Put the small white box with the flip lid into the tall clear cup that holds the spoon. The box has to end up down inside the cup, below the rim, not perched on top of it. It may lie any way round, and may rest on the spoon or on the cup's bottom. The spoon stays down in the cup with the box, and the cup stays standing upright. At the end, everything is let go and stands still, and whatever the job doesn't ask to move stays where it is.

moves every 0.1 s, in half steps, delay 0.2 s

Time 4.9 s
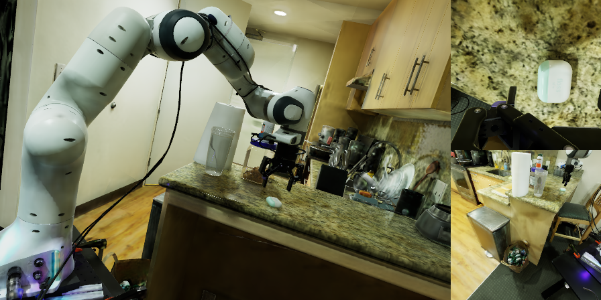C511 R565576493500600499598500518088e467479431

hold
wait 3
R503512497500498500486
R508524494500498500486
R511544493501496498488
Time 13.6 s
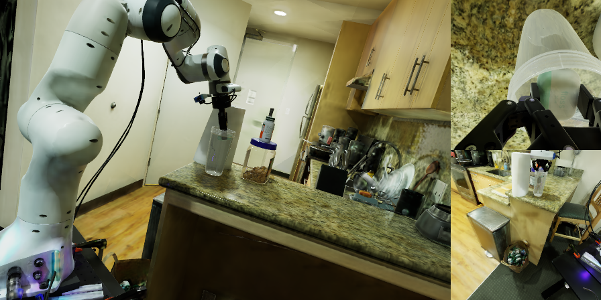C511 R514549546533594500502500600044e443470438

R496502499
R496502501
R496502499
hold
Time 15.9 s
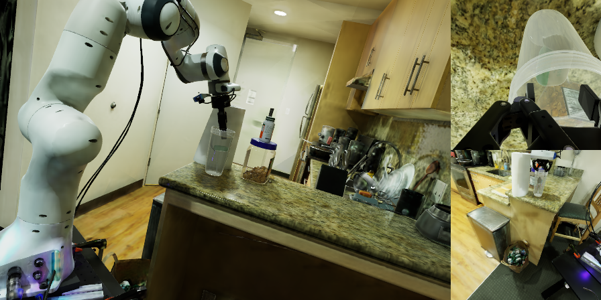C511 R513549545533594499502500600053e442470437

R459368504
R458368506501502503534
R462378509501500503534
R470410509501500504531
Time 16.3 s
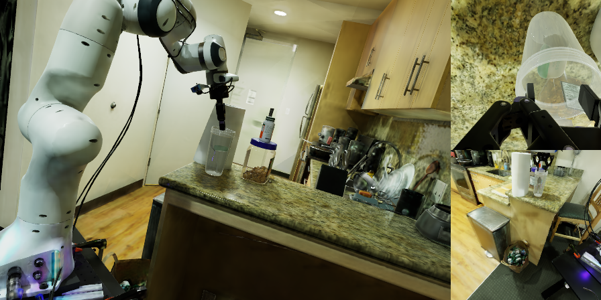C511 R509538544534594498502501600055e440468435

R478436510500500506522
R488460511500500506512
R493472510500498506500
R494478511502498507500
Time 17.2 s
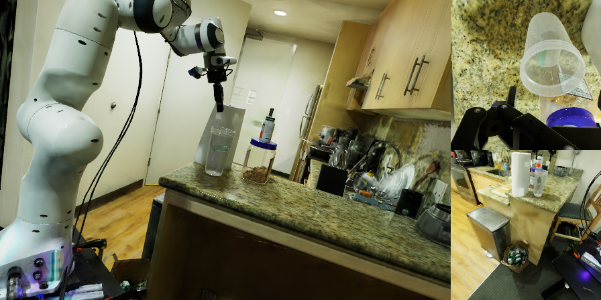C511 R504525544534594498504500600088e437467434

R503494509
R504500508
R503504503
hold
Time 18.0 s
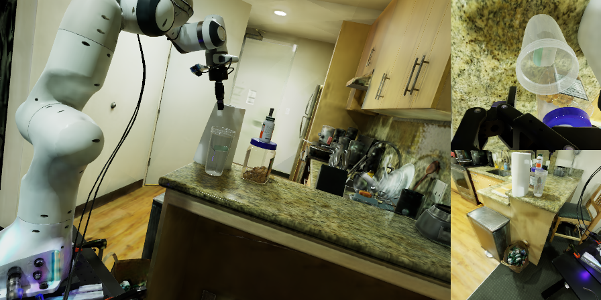C511 R504524546532595499502501600088e439468435

R499498496
R499498496
R499498496
R499498496
R499498496
R499498496
R499498496
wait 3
R499504497
R501504498
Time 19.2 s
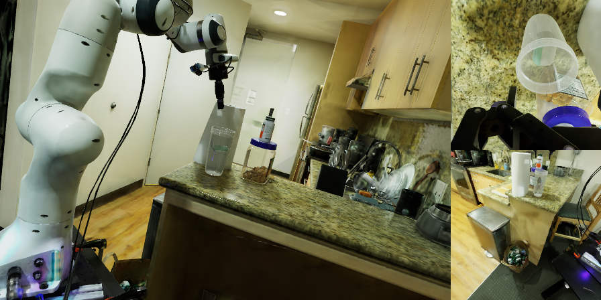C511 R504523546532595499502501600088e438468435

hold
hold
hold
hold
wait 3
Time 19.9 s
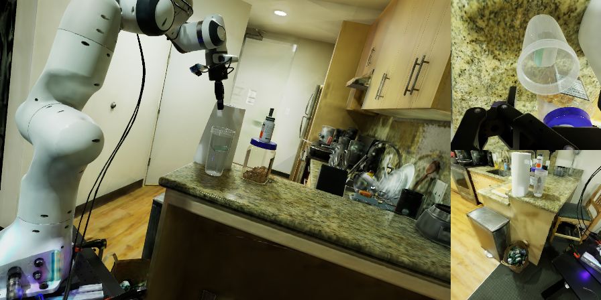C511 R504524545532595498502501600088e438468435

hold
hold
hold
hold
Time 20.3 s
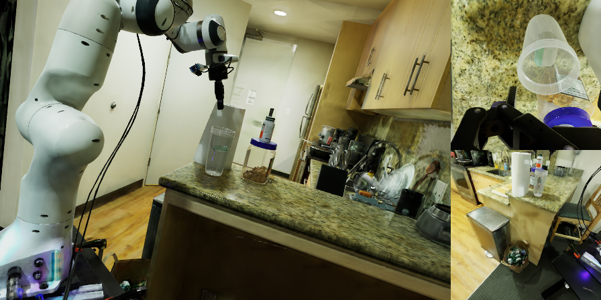C511 R504524545532595498502501600088e438468435

done
